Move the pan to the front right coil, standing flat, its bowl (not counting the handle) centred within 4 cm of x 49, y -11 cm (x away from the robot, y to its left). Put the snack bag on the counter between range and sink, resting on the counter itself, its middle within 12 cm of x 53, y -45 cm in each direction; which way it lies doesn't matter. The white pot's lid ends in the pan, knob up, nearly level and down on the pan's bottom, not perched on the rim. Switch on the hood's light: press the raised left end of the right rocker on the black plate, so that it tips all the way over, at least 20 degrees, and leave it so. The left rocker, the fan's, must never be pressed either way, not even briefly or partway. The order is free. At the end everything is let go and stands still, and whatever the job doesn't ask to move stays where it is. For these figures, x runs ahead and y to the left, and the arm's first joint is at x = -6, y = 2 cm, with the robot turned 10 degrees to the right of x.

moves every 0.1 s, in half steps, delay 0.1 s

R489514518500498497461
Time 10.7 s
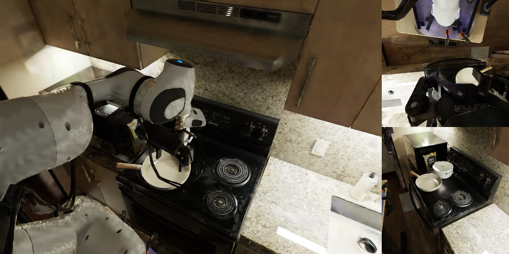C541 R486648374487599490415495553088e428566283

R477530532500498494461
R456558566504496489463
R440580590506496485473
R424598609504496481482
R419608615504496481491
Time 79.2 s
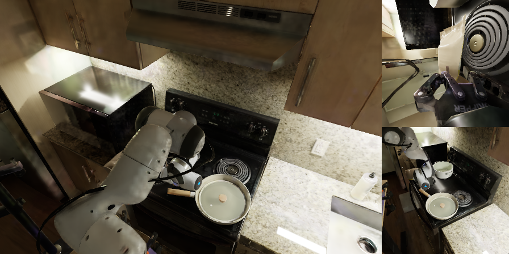C541 R446751457424537553528593476044e488616382

R543548618493500495500
R535556622495498497500
R534562621495498497500
R530562603495498497500
R526558586
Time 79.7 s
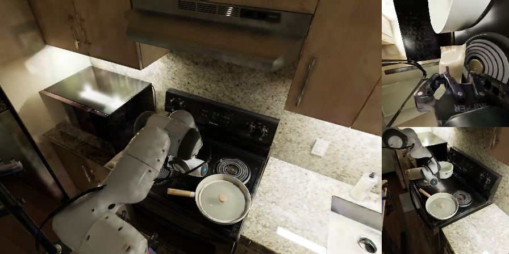C541 R454752477425539554529592475044e485623385

R517550557
R510544536
R505538522
R504532515
R503530510
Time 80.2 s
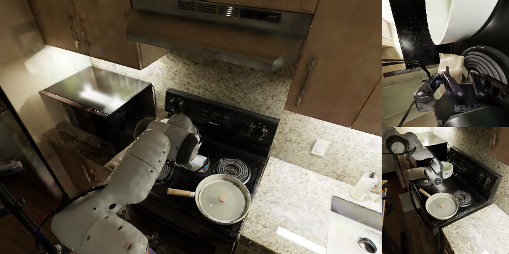C541 R456756484425539554530592474044e484631387

R503528510
R502524509
R502516509
R502508509
R502502506
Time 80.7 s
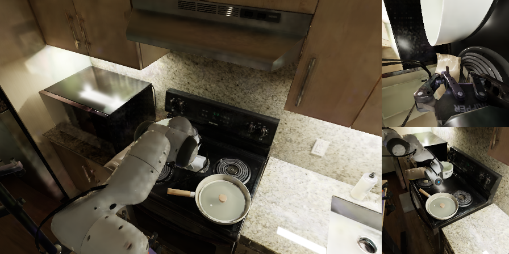C541 R456759485425540552530591473044e483634387

R503498503
R503496500
R500496497
R499498496
R499498496
R499498496
R499498496
R499498496
R499498496
R499498496
R499498496
R499498496
R500496497
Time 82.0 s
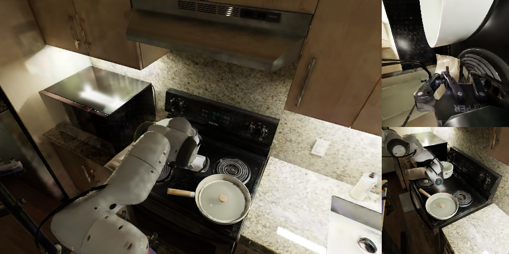C541 R456759486425541552531591473044e483635387

R502496499
R502494499
R502494499
R492502509
R483510520
R474516528
R464522535
R461528544
R459534548
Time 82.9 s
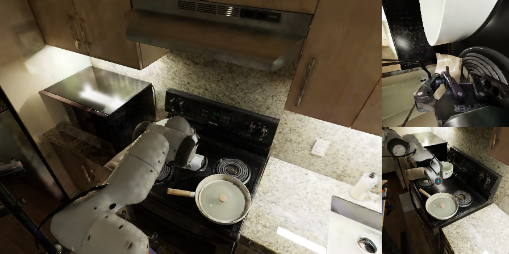C541 R453760487425541551532591473044e481636388

R464536547
R468534546501506504500
R475532542501506504500
R481528542503506503500
R485524539503506503500
